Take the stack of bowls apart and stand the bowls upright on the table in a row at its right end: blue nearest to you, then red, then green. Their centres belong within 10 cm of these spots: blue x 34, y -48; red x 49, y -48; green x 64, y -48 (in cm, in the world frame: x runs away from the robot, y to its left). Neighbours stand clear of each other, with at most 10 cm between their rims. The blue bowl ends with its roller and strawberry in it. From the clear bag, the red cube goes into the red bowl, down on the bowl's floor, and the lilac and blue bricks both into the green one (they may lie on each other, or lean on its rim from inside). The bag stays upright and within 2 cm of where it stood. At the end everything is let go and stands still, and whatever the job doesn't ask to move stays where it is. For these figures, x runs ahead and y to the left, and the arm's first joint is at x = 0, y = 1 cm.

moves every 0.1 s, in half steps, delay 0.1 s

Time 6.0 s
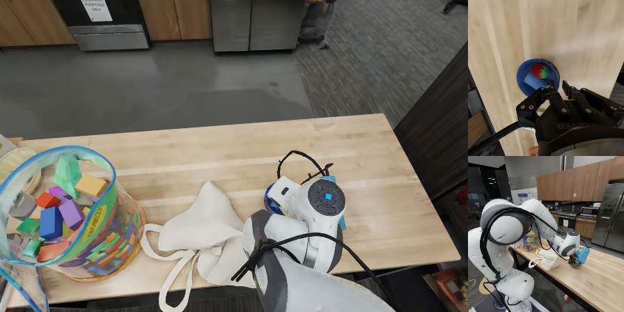C557 R538691318498597524507524403027e522564208

hold
hold
hold
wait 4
R500498500500500500474
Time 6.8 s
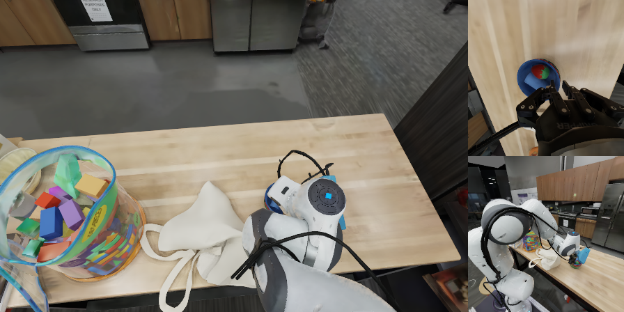C557 R539691318499597524507524403027e522564208

R500498500500500500474
R500498500500500500476
R499500499499500501486
R499500499499500501495
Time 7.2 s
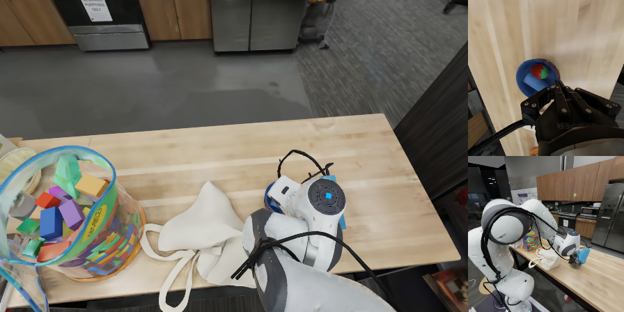C557 R539691319499597524507524403005e522564208

hold
hold
hold
hold
hold
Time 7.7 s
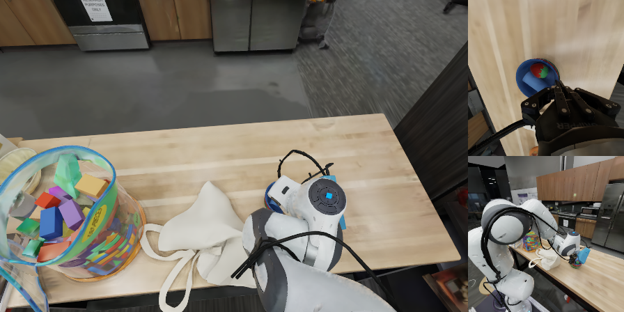C557 R539691318498597524507524403005e522564208

hold
hold
hold
hold
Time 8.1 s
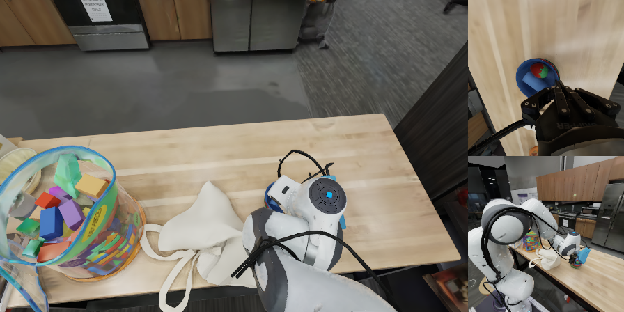C557 R538691318498597523507523403005e522564208

R500492500
R500486500
R500468500
R500450500
R500434497
R500422494
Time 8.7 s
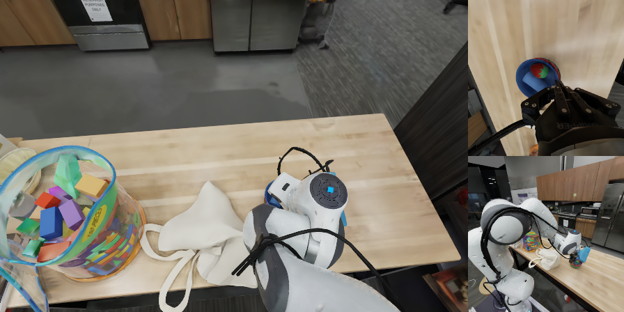C557 R538688320497597522508522403005e523564207

R503436492
R504454490504506499496
R504474487503506497496
R504486487501506496496
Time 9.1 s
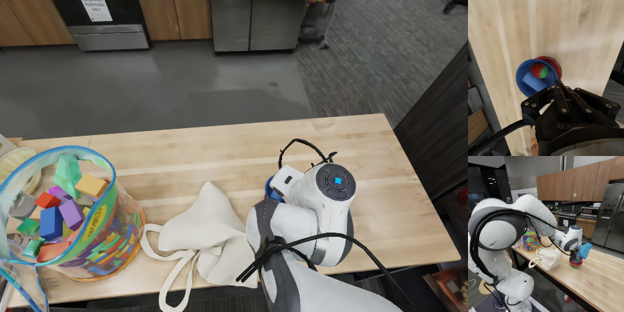C557 R538681320497597523509523403005e524564202

R503492489500506497496
R503492489
R502492490
R502494490
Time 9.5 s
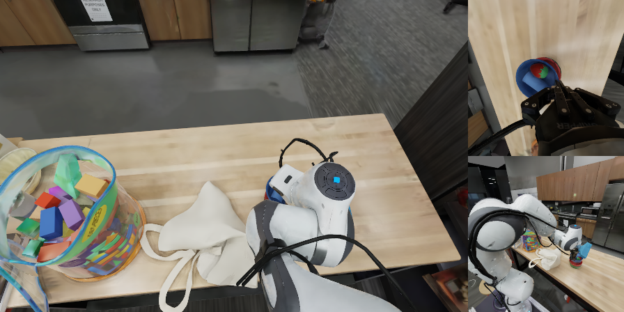C557 R539680319499597523507523403005e524564201

R499496493
R497500494
hold
hold
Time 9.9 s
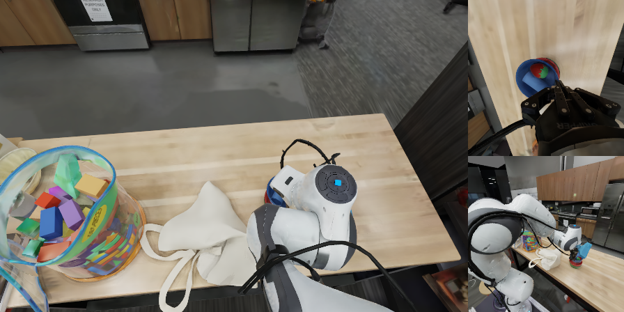C557 R538679318498597523506523403005e525564199

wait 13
R528504495501508499496
R557506487501518499496
R582508478501528499496
R597508470501534499496
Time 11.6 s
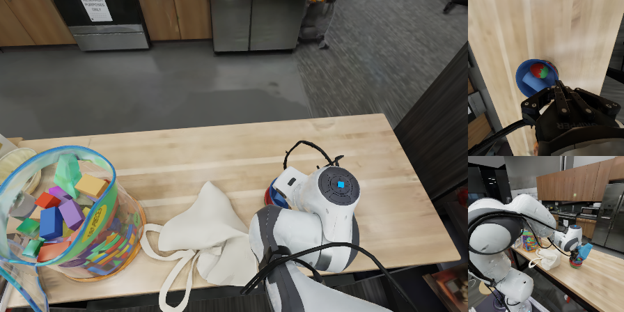C557 R545680316501597523498523403005e525564199

R599510467501536499496
R597512467503536500496
R597514467501536501496
R595514469501536501496
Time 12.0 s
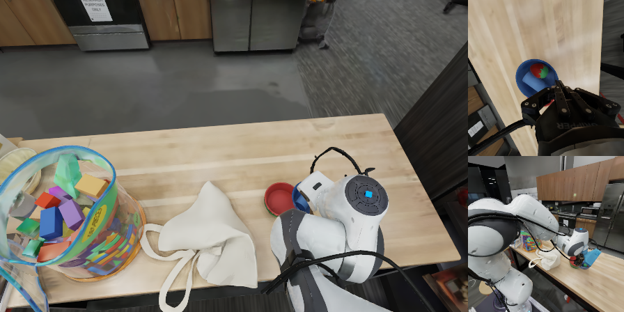C557 R558681312504597523483523404005e525564198

R597514467501536499496
R597512470501536499496
R598512472501536499496
R599512473501536499496
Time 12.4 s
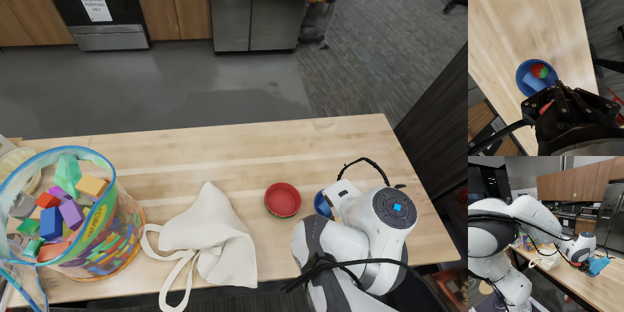C557 R572683307508597522466523409005e526564199

R602514473501536499496
R601516474501534499496
R595526477500536500496
R584534483500536500496
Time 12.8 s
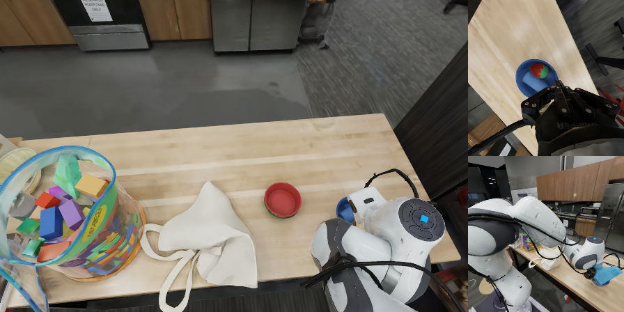C557 R586685302512597520452524416005e526564203

R571538487500532500496
R551530495500524500496
R538532499501516499496
R527530502501508499496
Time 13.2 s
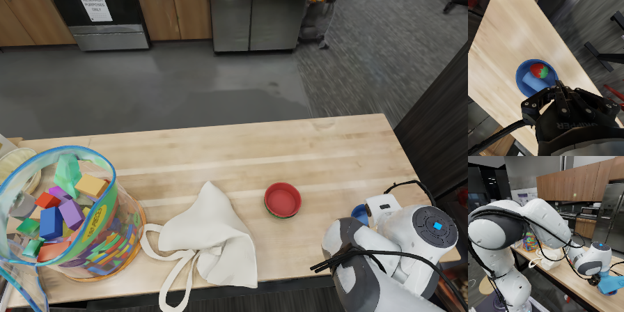C557 R593690300514597518441523422005e526565209

R523530500
R520528500
R520524500
R518518502
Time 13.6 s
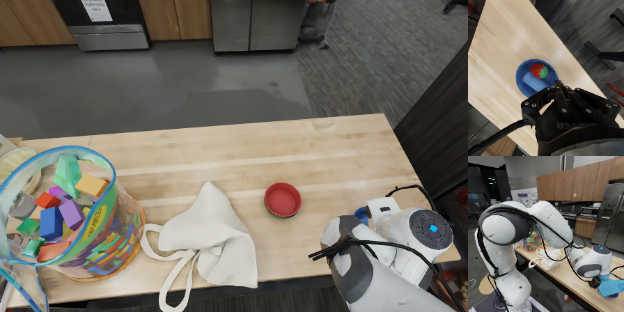C557 R595695299515597518439523424005e525566215

R514516503
R513516504
R510516504
R508510506
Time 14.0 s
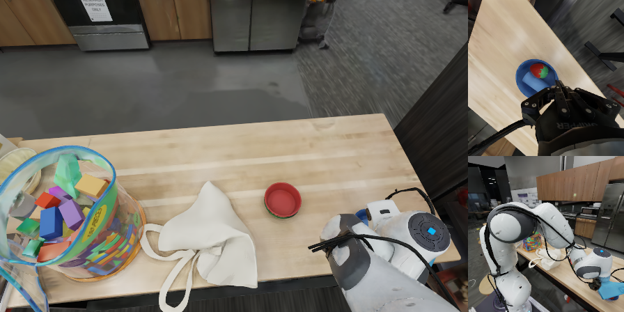C557 R596697299515597518439523424005e525567218

R506506506
R504500507
R504498507
R504498507
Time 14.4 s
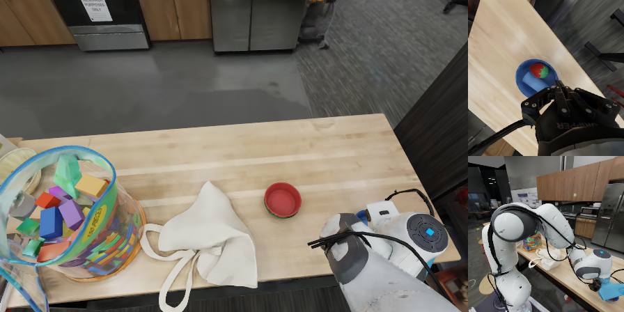C557 R596698299515597517439523424005e524567219

R504498507
R503498506
R501500504
hold
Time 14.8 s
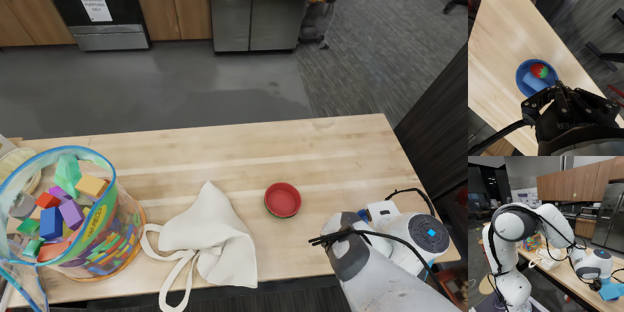C557 R597698300515597519440524423005e524567220

hold
hold
hold
hold
R500500500500502500520
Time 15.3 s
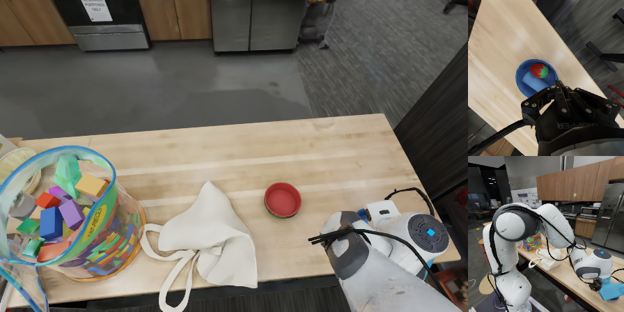C557 R597698300515597519440524423005e524567220

R500500500500502500520
R500500500500502500519
R499500499500502500510
hold
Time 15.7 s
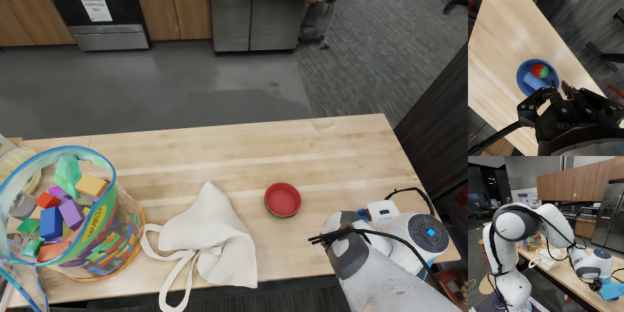C557 R597698300515597519441524423024e524567220

hold
hold
hold
hold
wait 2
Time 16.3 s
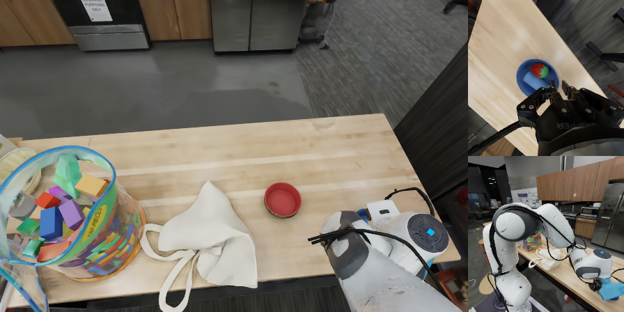C557 R597698300515597519440524424024e524567220

hold
R494470491
R490440487
R452414494501502501500
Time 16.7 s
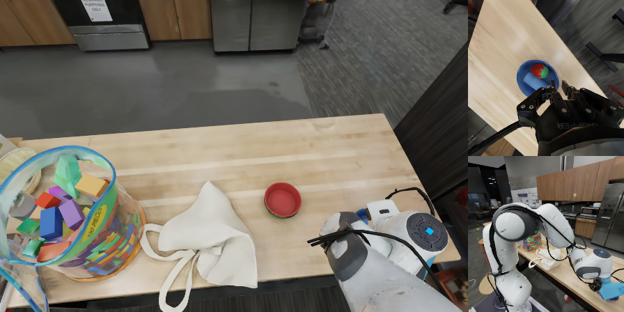C557 R597695300518597517440525424024e525566215

R414396500503506506500
R390416510506510509516
R382442514506512509516
R388470514503512506514
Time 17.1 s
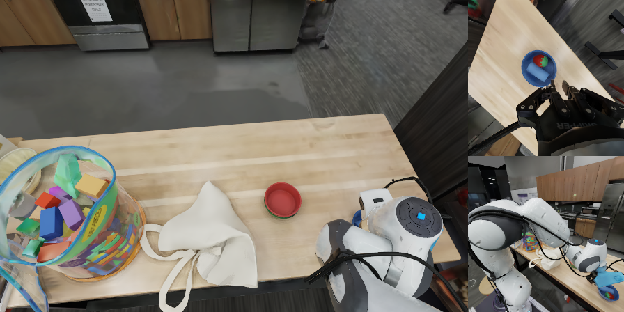C557 R586685303517597518437525427035e526564205

R419488506499510504505
R426494507497510503500
R428494509497512500500
R418492513497512500500
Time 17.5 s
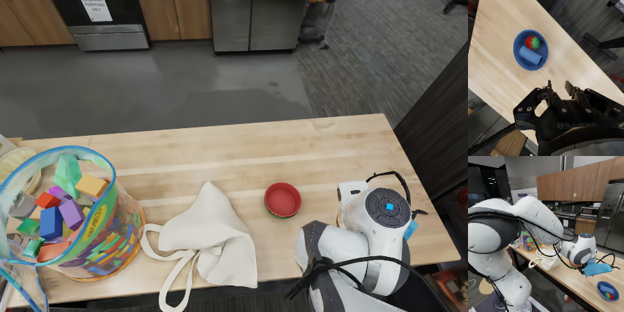C557 R573684307517597518432525431041e524564202

R432492508497510500500
R431492509497510500500
R428492512497510500500
R418492516497512500500
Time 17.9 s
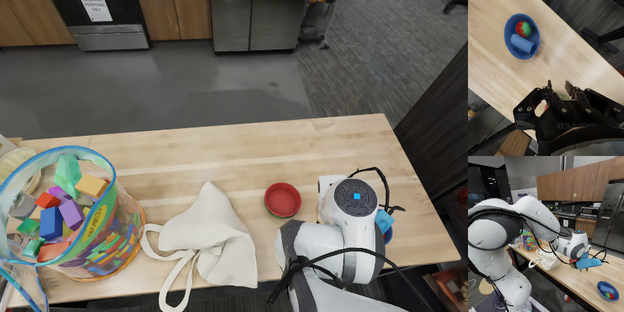C557 R562685311518597518428525435041e522564203

R432492510497510500500
R431492512496510499500
R431494515496510499500
R422494520496512499500
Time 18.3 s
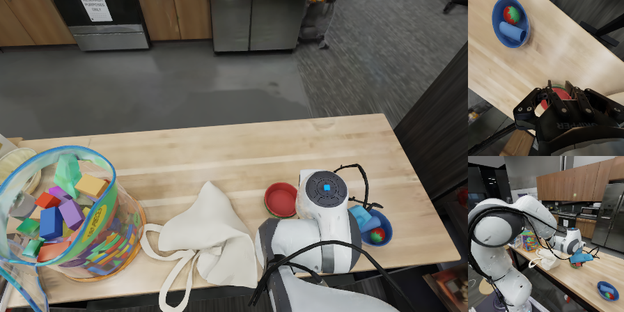C557 R548684315517597517424524439041e520564204

R438494519494510497500
R437494522494510497500
R440496525494510497500
R440496527494512497500
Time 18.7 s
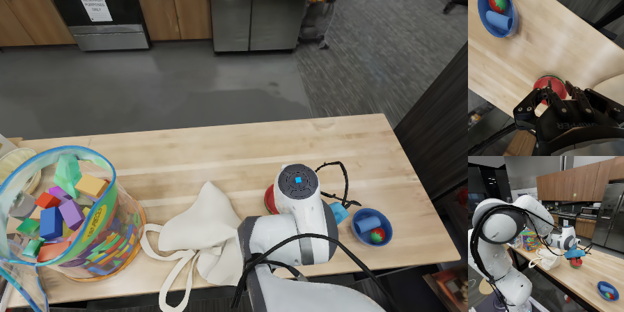C557 R538684318518597517422524443041e519564205

R444498526493510496500
R460498519493508496500
R469500517494506497500
R476500512494506497500
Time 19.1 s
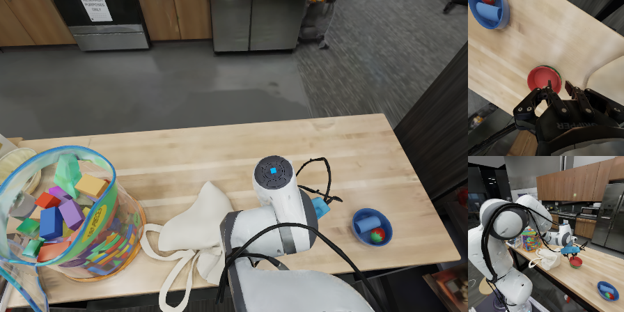C557 R530684321519597516419524446041e517564208

R477498511494506497500
R479498510494506497500
R481496510494504497500
R483498508493504498500
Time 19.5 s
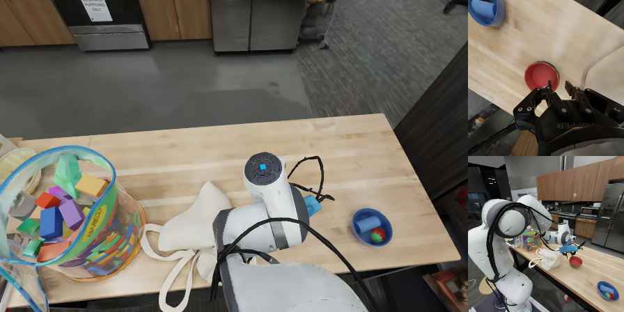C557 R526684323519597515418525448041e516564210

R483498508493504498500
R483498508493504498500
R486498505494504500500
R489498503494502500500
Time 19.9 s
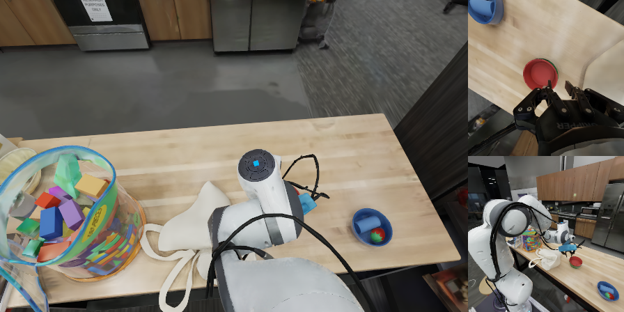C557 R525684324520597515418525449041e515564211

R494498500494502500500
R496498499494502500500
R496498499494502500500
R496498499494502500500
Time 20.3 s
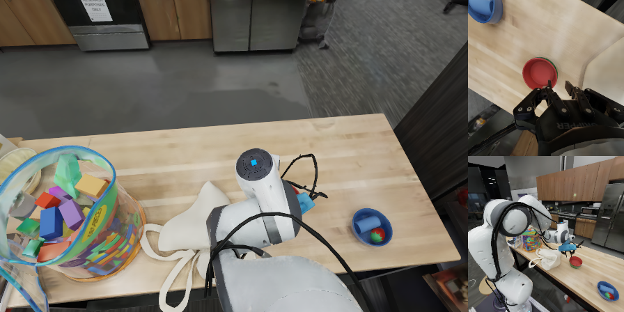C557 R524684324520597514418525449041e515564211

hold
hold
hold
R504502501
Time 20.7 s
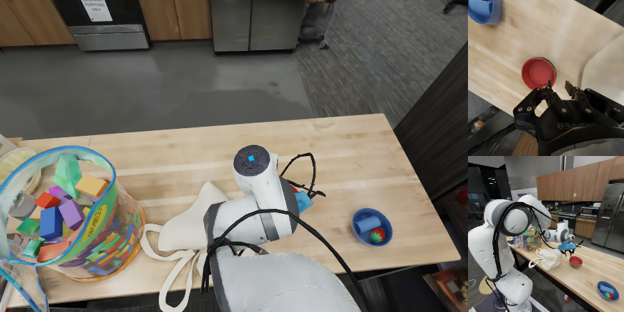C557 R523684324520597512417524449041e515564212

R506500500
hold
hold
hold
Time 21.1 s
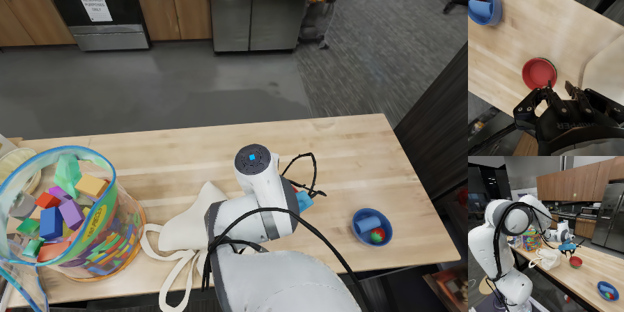C557 R524684324520597512417524449041e514564213

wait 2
R503516503
R506530506
R506532506
R507538510
R507536510
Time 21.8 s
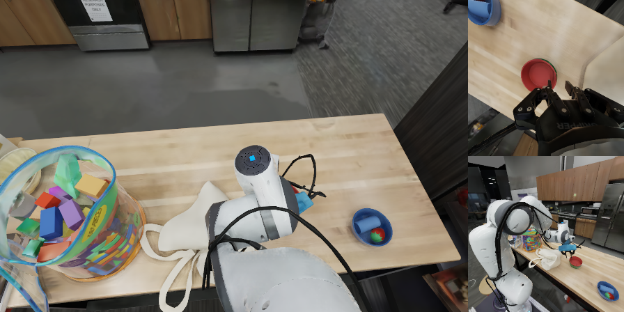C557 R525688324521597511417523449041e514565215

R507534510
R506524509
R506522509
R503520509
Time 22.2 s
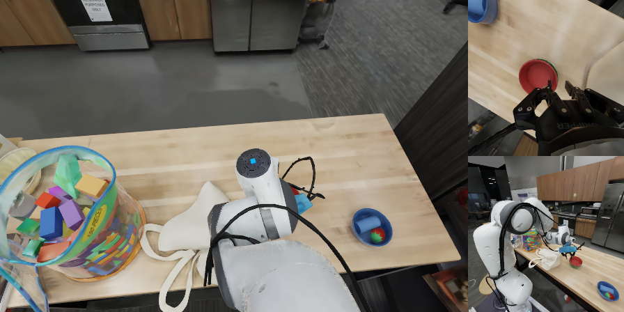C557 R525691324521597511417523449041e513566217

R506522509
R506524509
R504522507
R504516507
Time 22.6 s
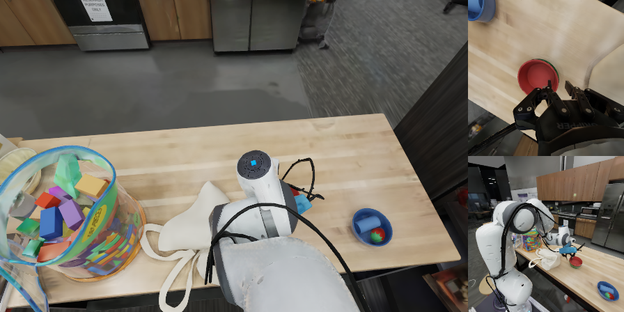C557 R526693325521597511417523449041e513566219

R503510506
R503506506
R503504506
R503504506
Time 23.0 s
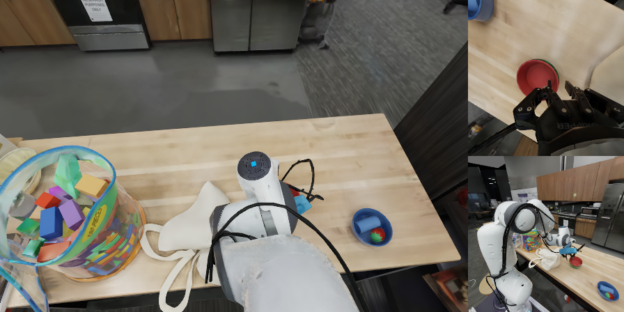C557 R526694325521597511417523449041e513566220

R503504503
R503504500
R500504497
R499502496
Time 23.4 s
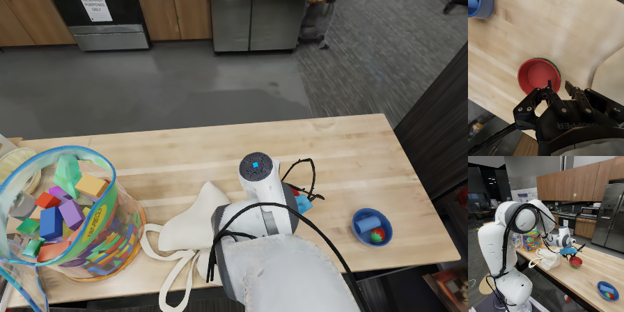C557 R526694326520597512417524449041e513566220

R496502496
R497500497
R496498499
R497498500
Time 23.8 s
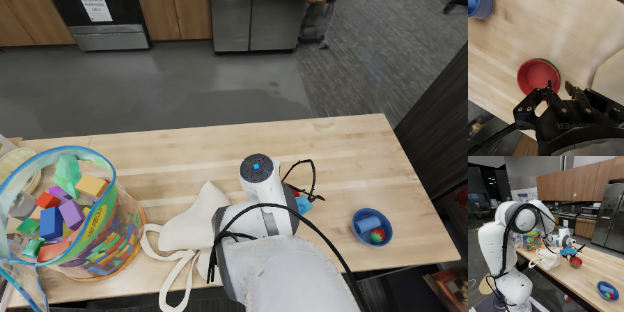C557 R526695326520597512417524449041e513566221

hold
hold
hold
hold
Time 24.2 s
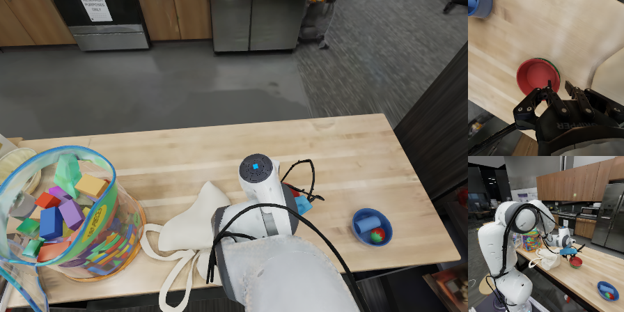C557 R526695326520597512417524449041e513566221

R500498500500500500460
R500498500500500500460
R500498500500500500462
R500498500500500500472
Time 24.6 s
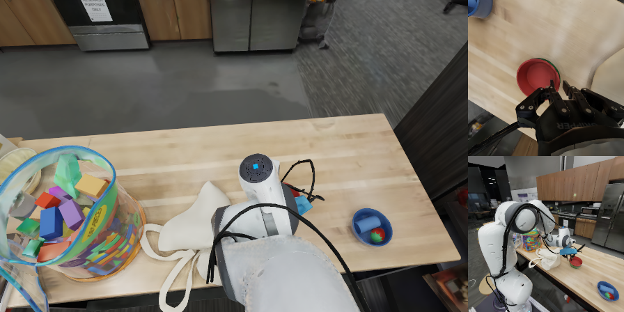C557 R526695326520597512417524449015e513566221

R500498500500500500481
R500498500500500500490
hold
hold
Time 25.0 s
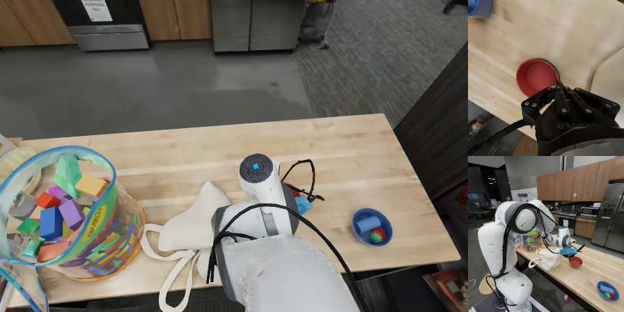C557 R526695326520597513417524449003e513566220

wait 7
R499490499
R499484499
R500466497
R501452496
R501438496
R501430496
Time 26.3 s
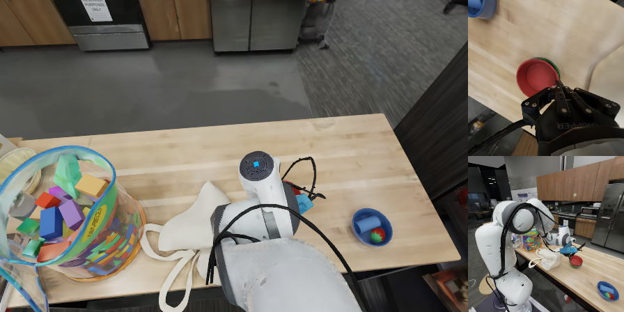C557 R526688326520597513417524449003e514565216

R501448496
R500468494
R499488496
hold
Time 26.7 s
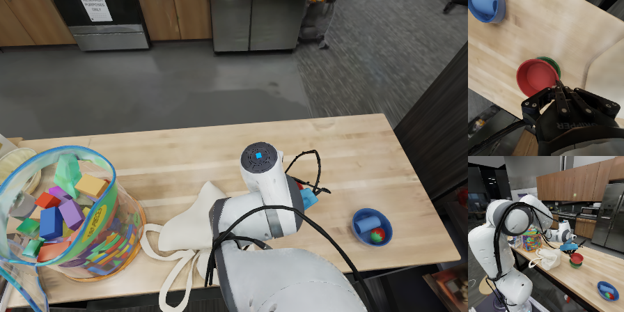C557 R526683326519597514417524449003e515564213

hold
hold
hold
hold
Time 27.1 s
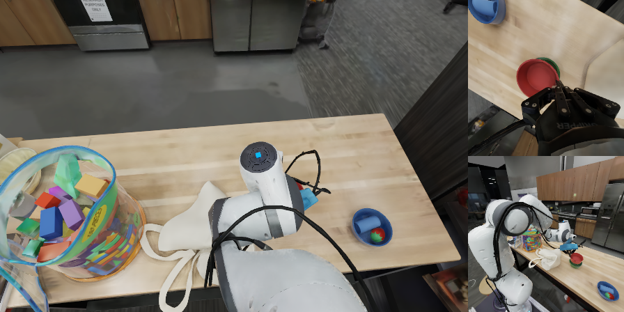C557 R526683325520597513417523449003e515564212

hold
hold
R501502504
R503502503
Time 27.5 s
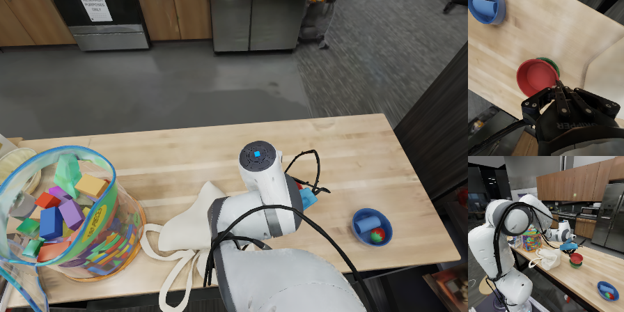C557 R526683325520597513418523448003e515564213

R503502503
R504504501
R504504501
R504502501
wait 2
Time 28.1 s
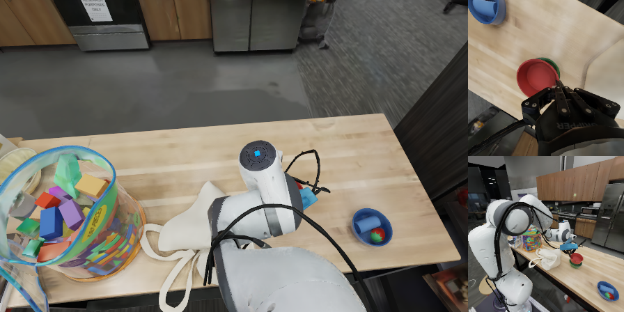C557 R526683325520597512417523449003e515565213

hold
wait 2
R527502507500502500498
R558502516500504500498
R558502516
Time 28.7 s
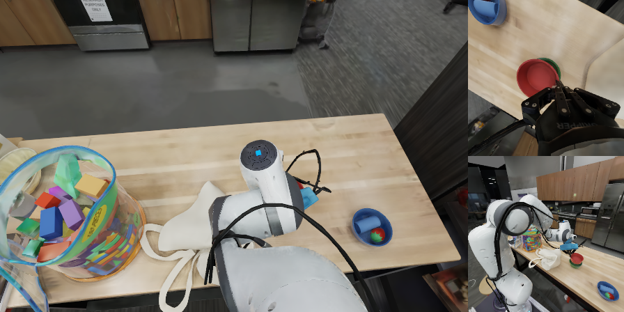C557 R530683326520597512417523450003e515565214

R572504522500504500498
R579506527501504499498
R589508531501504499498
R576508529
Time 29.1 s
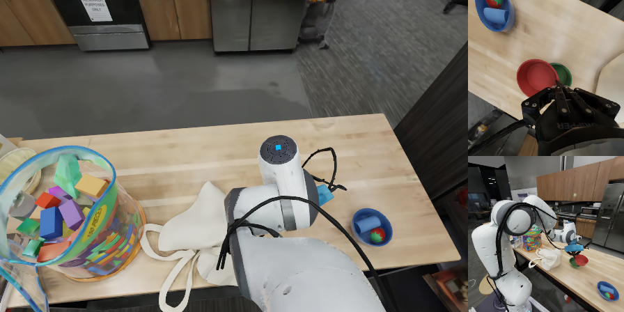C557 R539683328521597511415523452003e516565217

R579508532503504500498
R580506534503504500498
R590506535503504500498
R579506532
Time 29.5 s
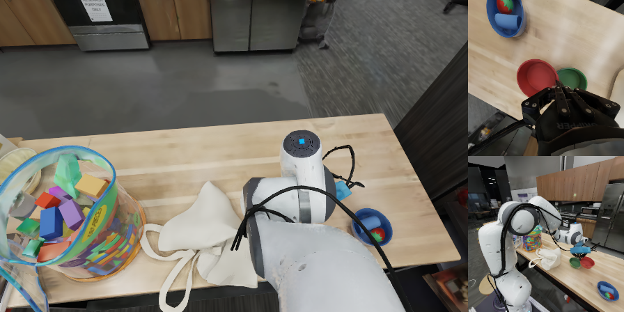C557 R552684332520597510413523455003e517567222

R582506532503504497498
R584508535503504497498
R593508538503504497498
R580506534
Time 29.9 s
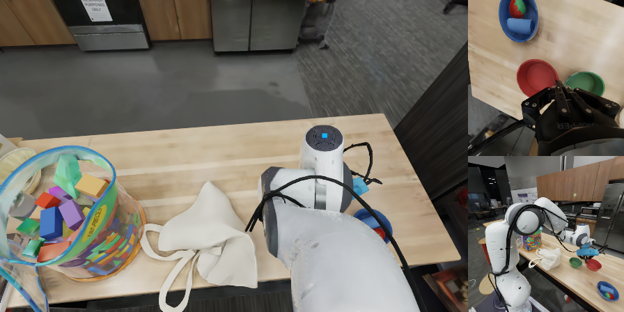C557 R564684335521597509412523458003e518569228

R583516534503504497498
R582524532503506497498
R582528532503506497498
R570526529
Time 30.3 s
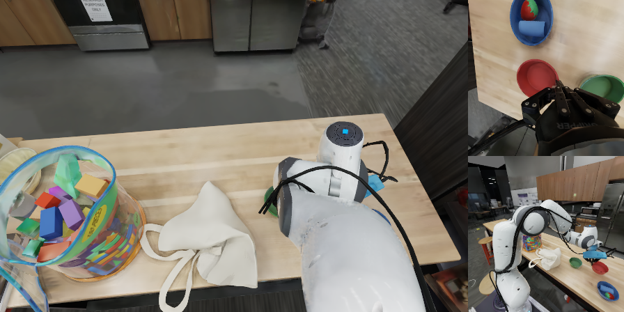C557 R573687338521597509411522461003e519572234

R555530525
R539532520
R528532517
R524528516
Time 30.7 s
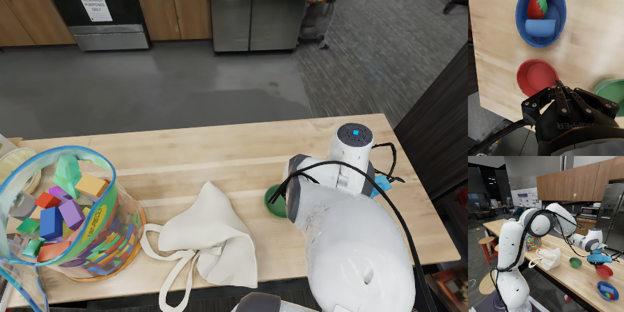C557 R579692340521597508410522462003e521575239

R521522513
R520516512
R515514510
R511514509
